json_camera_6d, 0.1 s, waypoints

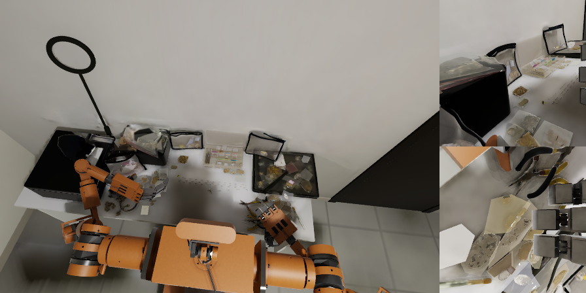R 260 430 1294, 15 44 89, -24 88 -40, 41, tips -130 -51 134, -157 -111 118, -116 -125 123, -94 -152 115. L -432 168 1305, 9 -61 78, 95 -19 -25, 121, tips -132 38 143, -217 178 106, -192 209 104, -161 233 93. Camera 1356, 2 -53 -85
{"right": {"position": [0.260, 0.430, 1.294], "rotation": [0.959, 0.157, -0.235, -0.242, 0.885, -0.398], "gripper": 0.041, "thumb": [-0.130, -0.051, 0.134], "index": [-0.157, -0.111, 0.118], "middle": [-0.116, -0.125, 0.123], "ring": [-0.094, -0.152, 0.115]}, "left": {"position": [-0.432, 0.168, 1.305], "rotation": [-0.299, -0.767, -0.568, 0.950, -0.186, -0.249], "gripper": 0.121, "thumb": [-0.132, 0.038, 0.143], "index": [-0.217, 0.178, 0.106], "middle": [-0.192, 0.209, 0.104], "ring": [-0.161, 0.233, 0.093]}}

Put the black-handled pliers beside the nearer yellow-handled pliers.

{"right": {"position": [0.263, 0.430, 1.293], "rotation": [0.959, 0.158, -0.234, -0.243, 0.885, -0.396], "gripper": 0.040, "thumb": [-0.130, -0.050, 0.134], "index": [-0.157, -0.110, 0.117], "middle": [-0.115, -0.124, 0.123], "ring": [-0.094, -0.153, 0.115]}, "left": {"position": [-0.430, 0.167, 1.305], "rotation": [-0.299, -0.767, -0.568, 0.950, -0.186, -0.249], "gripper": 0.121, "thumb": [-0.132, 0.038, 0.143], "index": [-0.216, 0.178, 0.107], "middle": [-0.191, 0.208, 0.105], "ring": [-0.160, 0.232, 0.094]}}
